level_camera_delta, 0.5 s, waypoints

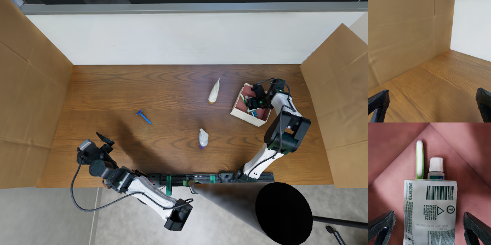R 418 849 421, -13 93 35, 95 1 31, 71. L -409 667 141, -71 9 70, 70 0 71, 92. Camera 903, 0 95 33, 100 0 0

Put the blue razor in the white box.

R496431504504500499501
